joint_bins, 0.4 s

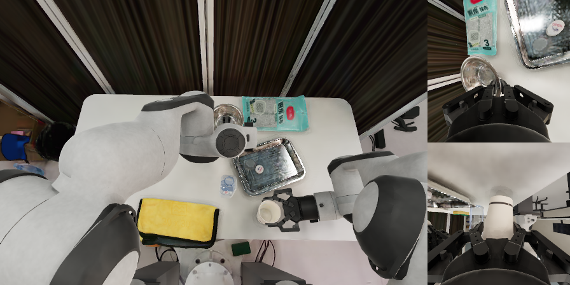R joints -1 23 -25 -151 61 97 -43, 280 -190 80, -8 94 -33, -100 -9 -2, 68. L joints -13 24 -13 -123 69 163 -44, 557 -53 109, 48 -2 -88, -88 -1 -48, 9. Camera 189 -5 896, 39 0 -92, 1 -100 1

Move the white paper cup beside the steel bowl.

126 110 124 124 118 125 140 204 117 128 122 129 128 123 127 1
